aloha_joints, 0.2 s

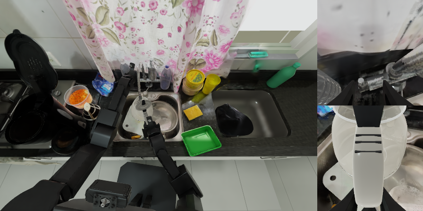R joints -11 11 39 -112 -15 -15 53, 524 1 89, 73 46 -51, 49 -87 -8, 26. L joints 51 1 -10 48 8 -1 -44, 842 131 125, 81 -13 -58, -15 -99 2, 34. Torso joints 19. Base. Camera 273 -104 832, 45 6 -89, 14 -99 0
[0.893, 0.011, -0.167, 0.845, 0.145, -0.011, -0.776, 0.34, -0.195, 0.193, 0.679, -1.951, -0.266, -0.267, 0.925, 0.26, 0.019, 0.000, 0.000, 0.000]

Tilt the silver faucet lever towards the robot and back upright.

[0.895, 0.011, -0.171, 0.845, 0.143, -0.006, -0.776, 0.35, -0.195, 0.193, 0.679, -1.951, -0.266, -0.267, 0.925, 0.00, 0.019, 0.000, 0.000, 0.000]
